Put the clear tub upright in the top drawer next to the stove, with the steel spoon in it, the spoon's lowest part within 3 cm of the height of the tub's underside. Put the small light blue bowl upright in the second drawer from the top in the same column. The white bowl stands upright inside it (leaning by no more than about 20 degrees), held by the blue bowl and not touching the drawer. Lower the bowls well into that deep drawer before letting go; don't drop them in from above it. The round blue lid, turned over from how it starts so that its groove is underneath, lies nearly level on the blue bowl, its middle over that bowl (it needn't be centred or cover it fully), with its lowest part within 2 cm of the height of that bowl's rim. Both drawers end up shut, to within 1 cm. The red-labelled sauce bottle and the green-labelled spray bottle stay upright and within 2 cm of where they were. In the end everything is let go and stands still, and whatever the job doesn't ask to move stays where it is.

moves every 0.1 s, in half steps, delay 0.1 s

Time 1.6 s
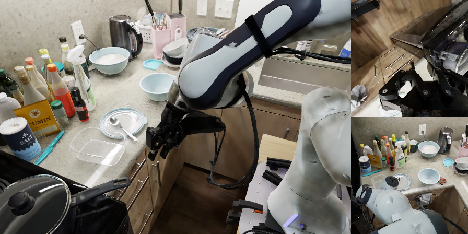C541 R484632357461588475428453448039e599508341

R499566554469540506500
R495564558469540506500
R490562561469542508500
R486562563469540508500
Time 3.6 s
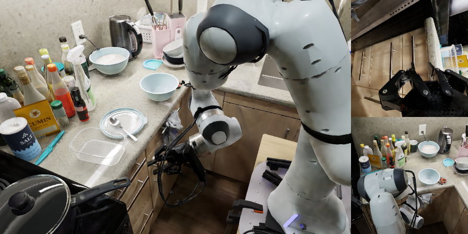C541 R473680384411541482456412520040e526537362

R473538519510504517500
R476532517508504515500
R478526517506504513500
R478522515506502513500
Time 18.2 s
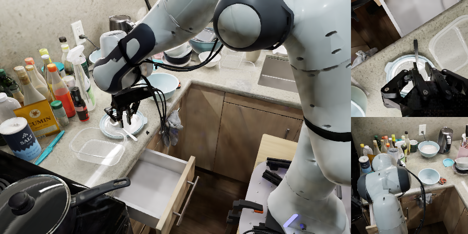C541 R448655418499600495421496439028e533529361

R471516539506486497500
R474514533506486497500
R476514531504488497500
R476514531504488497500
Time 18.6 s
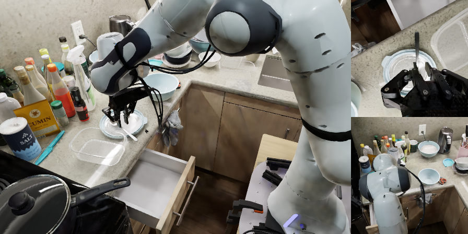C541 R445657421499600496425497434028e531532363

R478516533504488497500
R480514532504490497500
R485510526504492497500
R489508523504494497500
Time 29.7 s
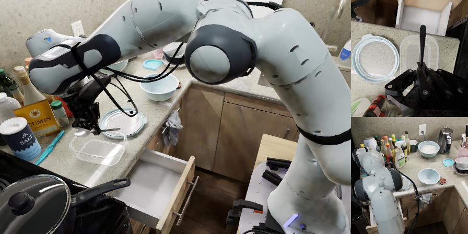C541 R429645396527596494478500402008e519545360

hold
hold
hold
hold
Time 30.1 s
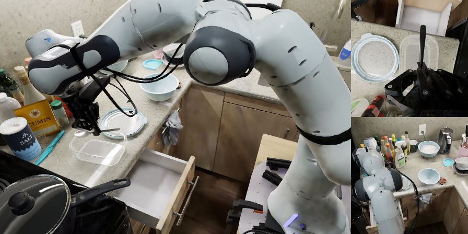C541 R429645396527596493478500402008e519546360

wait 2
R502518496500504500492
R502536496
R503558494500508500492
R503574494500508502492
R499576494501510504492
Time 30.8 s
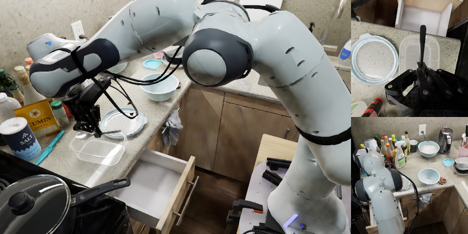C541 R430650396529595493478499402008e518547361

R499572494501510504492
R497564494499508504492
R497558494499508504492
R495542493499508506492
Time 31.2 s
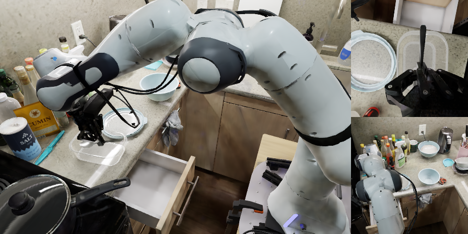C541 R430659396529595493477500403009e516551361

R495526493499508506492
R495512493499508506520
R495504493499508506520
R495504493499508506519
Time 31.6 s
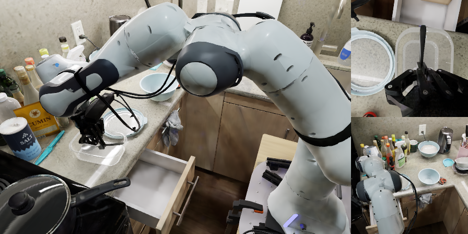C541 R430663396529595493477500403017e515552361

R495504493499508506510
R499484492499506504500
R503464492
R505432507498502504508
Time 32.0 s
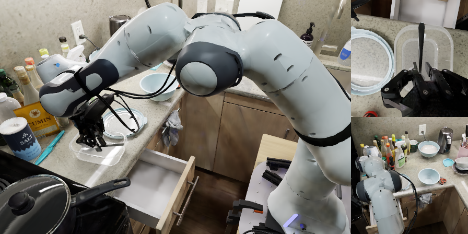C541 R429663396527596493475500403029e516552362

R507408521493502505508
R515424538489502507506
R520446549485500508500
R520474549485498508500
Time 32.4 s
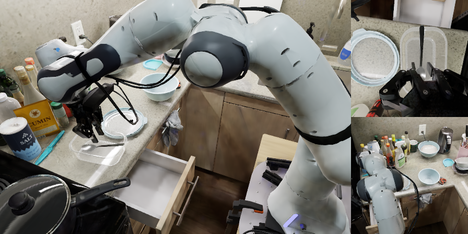C541 R428653400522597491473498404037e518548363

R519492541485496506500
R513500526487496504500
R508500515491494505500
R503500510491494505500
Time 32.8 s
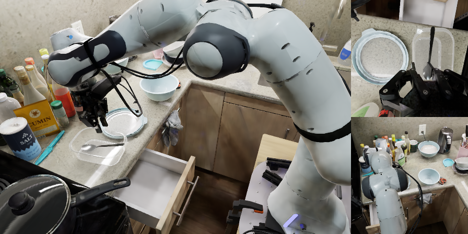C541 R430651408519597486472491404037e520547367

R501500510493494505500
R500500512493496505500
R500500516493496505500
R498500518493496505500
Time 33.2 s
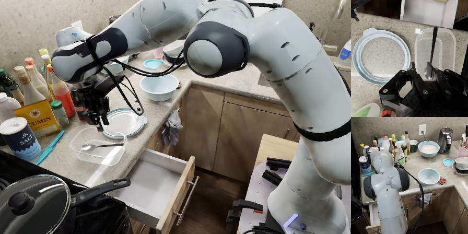C541 R431651410517597483472488405037e521547369

R496500514495496505500
R493502507498494504500
R492502503498494504500
R492502499498494502500
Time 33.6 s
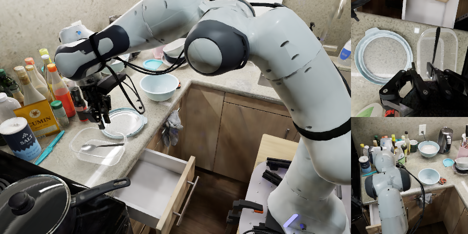C541 R431651412516597482472487405037e522547370

R492502501
R494502501
R494502501
R494502503
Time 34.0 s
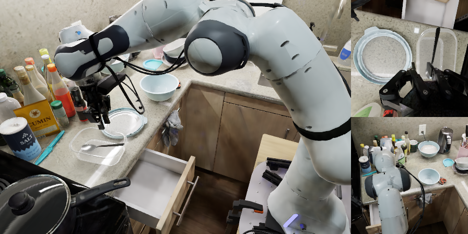C541 R431651411515597481474486405037e522547370

R496502503
R498502504
hold
hold
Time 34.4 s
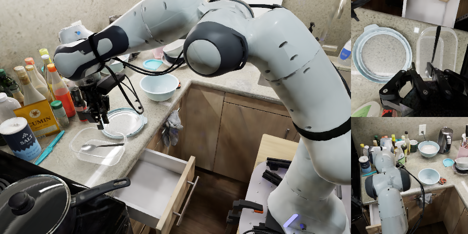C541 R430651412515597481475485404037e521548370

hold
R504498499
R504496499
R504498499
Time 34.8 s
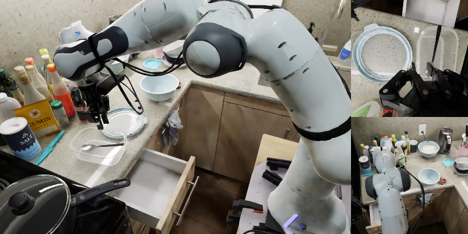C541 R430651412515597481475485404037e521548371

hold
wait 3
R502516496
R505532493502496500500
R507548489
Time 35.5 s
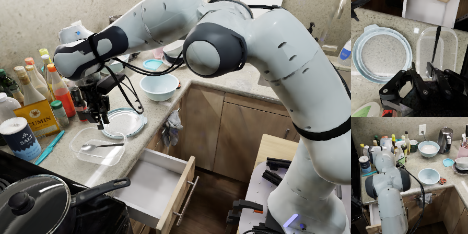C541 R430651412516597481475485404037e521548371

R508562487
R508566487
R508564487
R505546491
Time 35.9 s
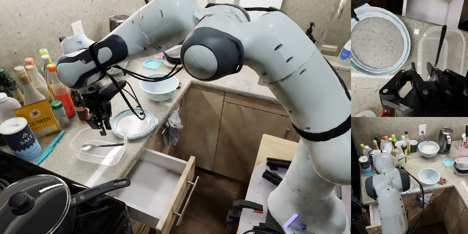C541 R432659410517597481476485404037e520550371

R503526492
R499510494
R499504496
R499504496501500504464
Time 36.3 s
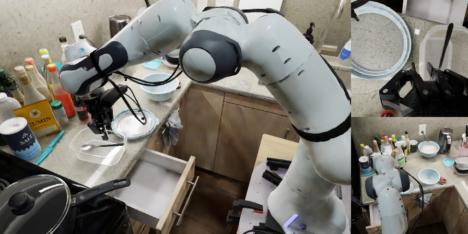C541 R432663410517597481476485404037e519551371

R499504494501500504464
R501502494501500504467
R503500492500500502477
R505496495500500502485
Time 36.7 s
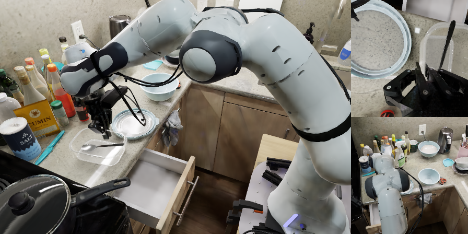C541 R431664410516597482476486404011e519551370

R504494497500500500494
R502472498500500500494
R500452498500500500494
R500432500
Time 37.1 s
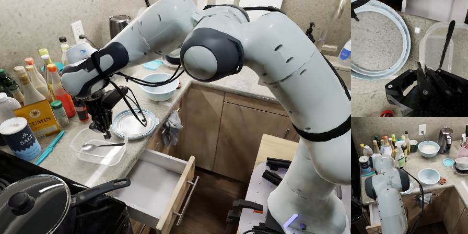C541 R432663409515597482476486404007e520550370

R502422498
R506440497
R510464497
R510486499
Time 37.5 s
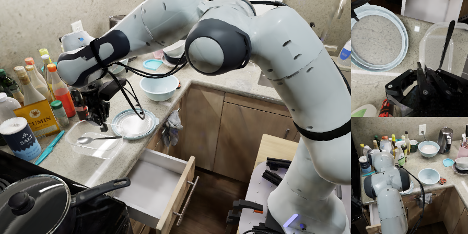C541 R431654409513598482476486404007e522546369

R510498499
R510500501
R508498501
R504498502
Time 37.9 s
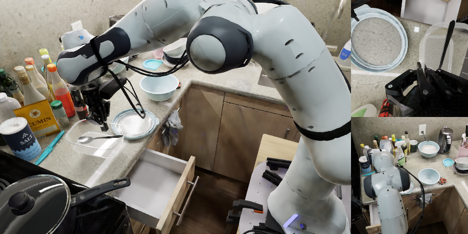C541 R432653409514597482476485404007e522545369

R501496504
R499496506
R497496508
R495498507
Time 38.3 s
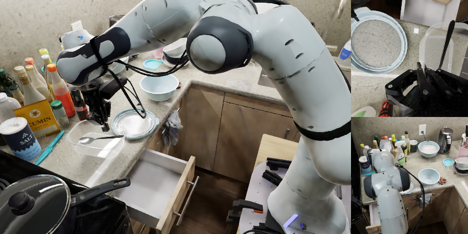C541 R432653408515597481476485404007e522545369

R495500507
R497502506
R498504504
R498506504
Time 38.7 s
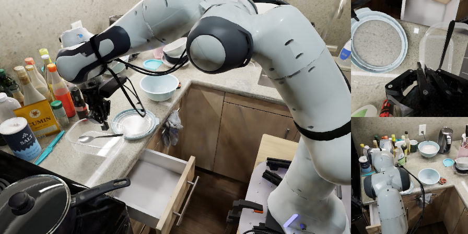C541 R432652409515597481476485404007e522545369

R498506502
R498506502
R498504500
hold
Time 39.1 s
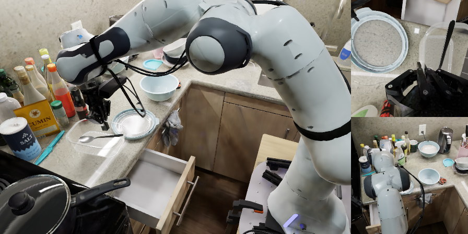C541 R432653409515597482476486404007e522546369

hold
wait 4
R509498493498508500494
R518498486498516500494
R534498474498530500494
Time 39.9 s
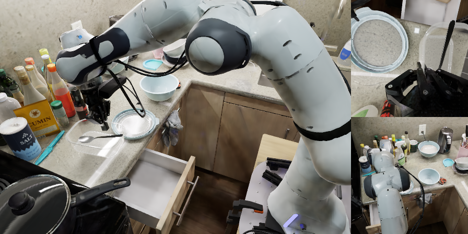C541 R432653409515597482474486404007e522545369

R547496464496540499494
R558492453496548503494
R565488448495554505494
R571484447497556506494
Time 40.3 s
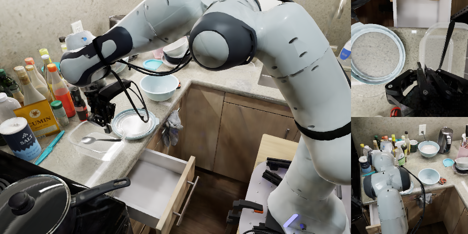C541 R436654406514597479457487411007e524542368

R578484443498558504494
R580484442498558504494
R580486442498560504494
R582488442497560506494
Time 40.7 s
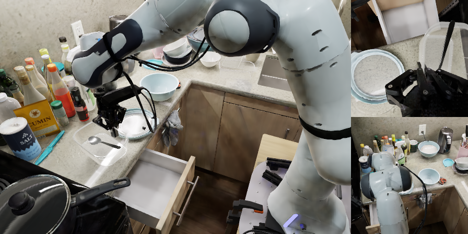C541 R444653400508596475432487428007e531532364

R584490442497560506494
R588494443497560506494
R590496443498560504494
R592498443498560504494
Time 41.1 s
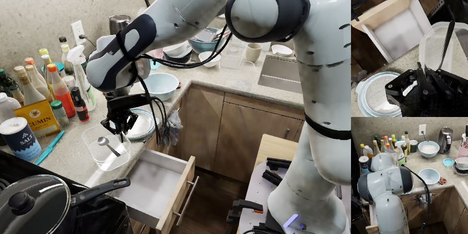C541 R451653394502596473417486447007e538525360

R594498441498560504494
R596502442499560504494
R598504442499562504494
R600506440499562504494
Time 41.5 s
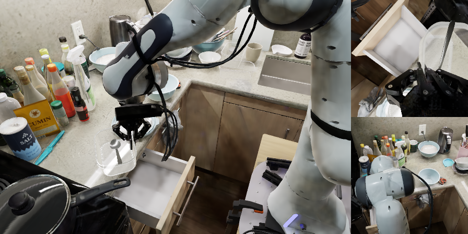C541 R462655386494596473404487475007e546518356

R602506440499562504494
R604506443499560504494
R604506445499560504494
R604506445499560504494
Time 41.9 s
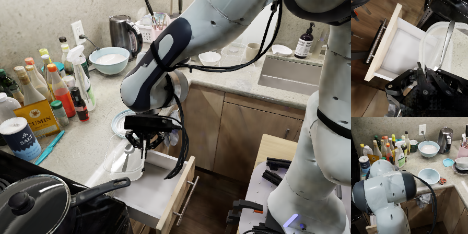C541 R471658379488596474401487500007e553514352

R604506445502562502494
R599522448502558500494
R597538454501552496494
R578562470501536492494
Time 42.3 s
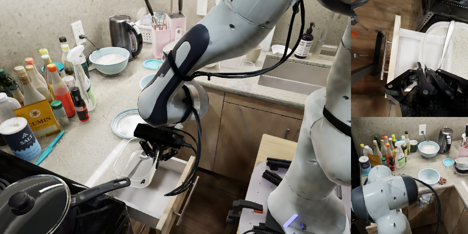C541 R482661371482596477404488527007e559512349

R560580487500524486494
R542582501502514486494
R529594510502510484494
R521602513502506484494
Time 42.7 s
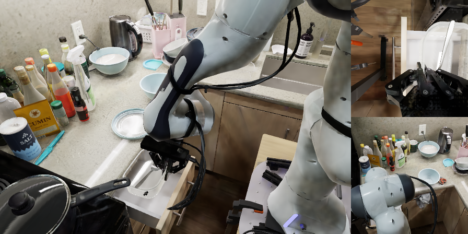C541 R489670366485596476407495537007e554514348

R514596514502504486494
R506596519503504490494
R499592524507502493494
R499568524506502497494
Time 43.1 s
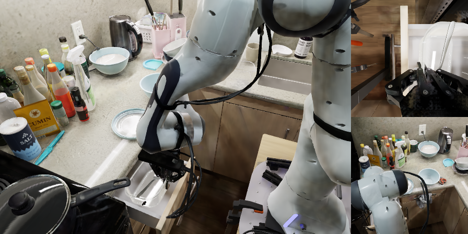C541 R489682366492596474408503539007e542521351

R490556529509502505494
R484544532513502510494
R488532531513502512494
R490526529512502514494e482522532
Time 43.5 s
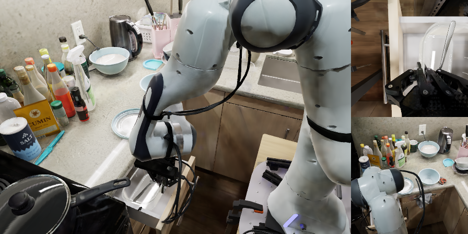C541 R484690368491597477408501539007e533527353

R493520527512502514494
R495516528512502514494
R501512526513500512494
R505512525513500508494
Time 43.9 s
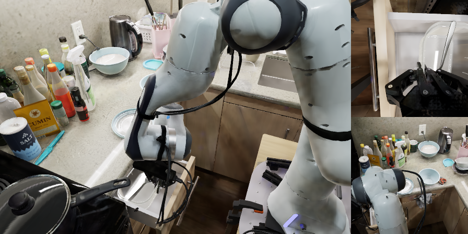C541 R480693369484597480408493540007e531530356

R509514523511500505494
R511514522512502503494
R513516522512502502494
R516514520510500501494
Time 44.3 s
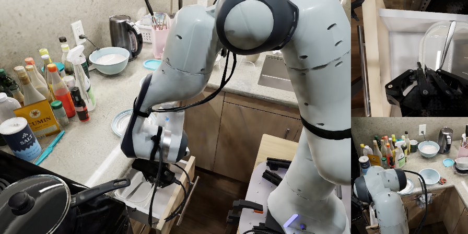C541 R477694371479596482409488540007e529532359

R520512519510500499494
R524508517508500499494
R529504514508500497519
R530504514508500497519
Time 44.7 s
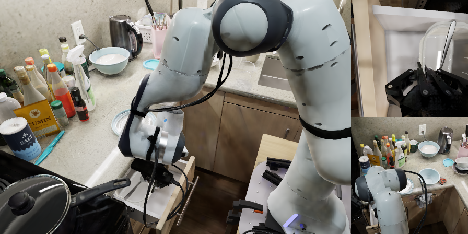C541 R475695371478596482409486540007e528534360

R533504512508500497518
R534504514509502495509
R534506514507502495500
R529504510504500497500
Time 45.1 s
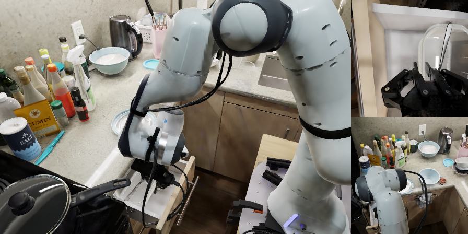C541 R477696372478596485409486540026e528534360

R522500505
R512498502
R504496501
R500496498
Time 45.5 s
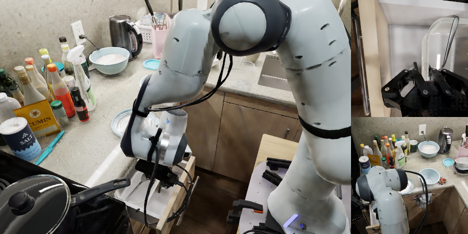C541 R479696373479597486409486539026e528534361

R500494498
R498494498
R498494498
R498494498
R498494500
R500496500
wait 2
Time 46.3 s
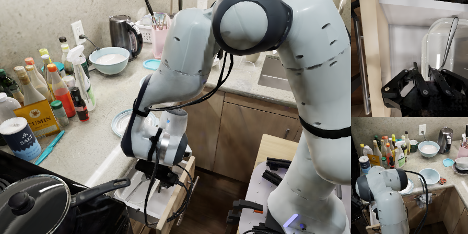C541 R479696373479597486409486539026e529533361

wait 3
R500476498496500501500
R502452496494500503500
R505408495487498506500
R509372495481498510500
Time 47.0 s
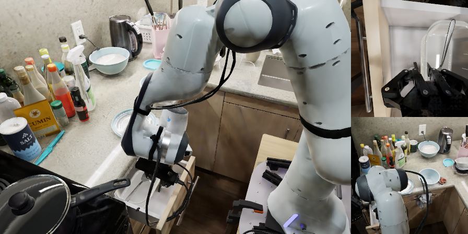C541 R479692373478596484409485539026e533529359

R540360483478496513475
R572360469476496517475
R598400456480496516478
R609438451484494514487
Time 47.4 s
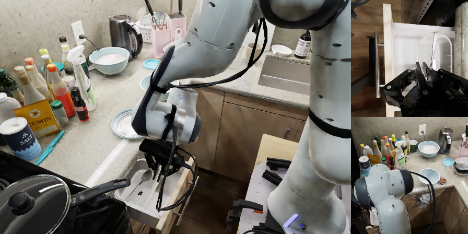C541 R482676371472593476410483539009e545519355

R607468451488496513500
R577484461491496511500
R571490465493496511500
R567492464492496513500
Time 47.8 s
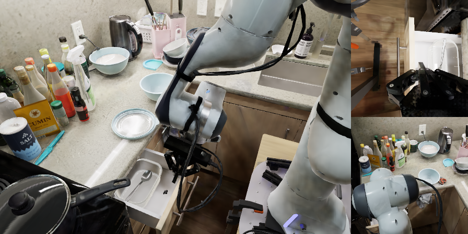C541 R497671364468590471410480539000e558512351

R575492463490496515500
R560492471492498513500
R560504475494498515500
R558518475494498515500
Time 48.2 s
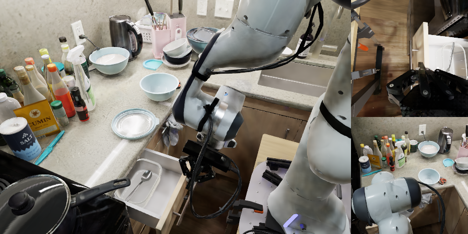C541 R508671359464587467410478538000e563510349

R564530472494498517500
R547556482496500516500
R527580491498500512500
R508600501499500510500
